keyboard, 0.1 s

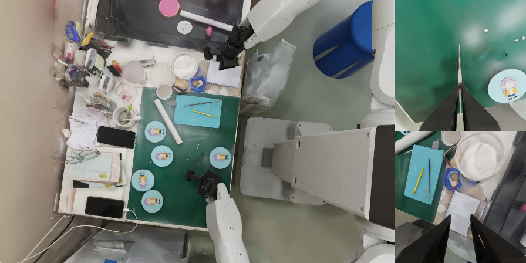R 99 1103 346, -33 93 -18, -16 14 98, 40. L 37 1168 -145, -17 99 5, 43 3 90, 6. Camera 1214, 0 100 6, 100 0 0

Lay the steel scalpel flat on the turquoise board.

L> r2 w4 x3
